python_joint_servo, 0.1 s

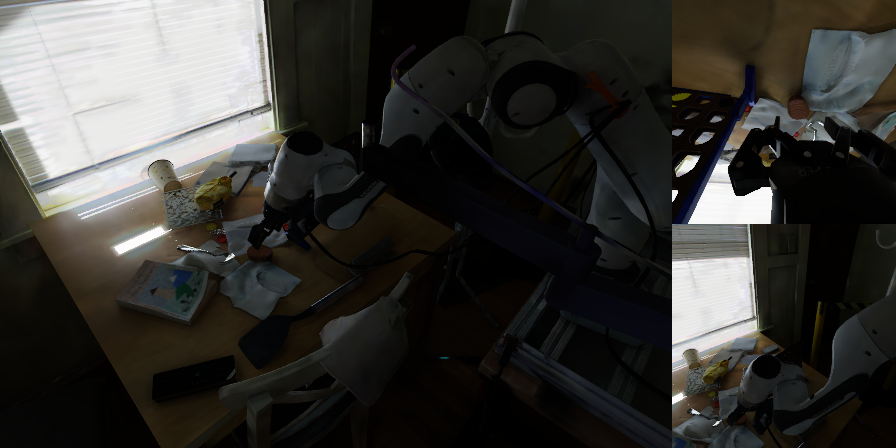R joints 38 44 -5 -95 -20 160 42, 649 418 85, 40 7 -92, -18 98 0, 79. Camera -19 880 784, 52 -57 -63, -73 -68 1
arm.servo_j([0.664, 0.763, -0.096, -1.659, -0.342, 2.787, 0.741])
arm.gripper.move(0.079)

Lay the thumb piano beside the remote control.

arm.servo_j([0.666, 0.768, -0.098, -1.654, -0.342, 2.786, 0.739])
